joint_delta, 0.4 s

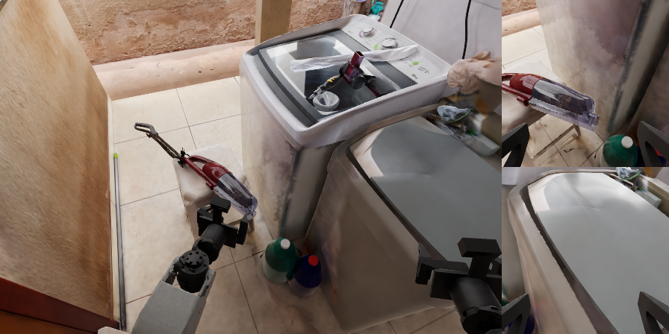R joints 26 -16 0 140 2 -46 1, 445 -240 40, 93 2 -37, 13 -95 27, 89. L joints -31 4 2 -126 4 27 -1, 446 242 -88, 93 0 -37, 0 -100 -1, 89. Torso joints -347. Base. Head 20 50. Camera 136 76 531, 60 21 -77, 33 -94 0

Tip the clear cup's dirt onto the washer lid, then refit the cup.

B516512489
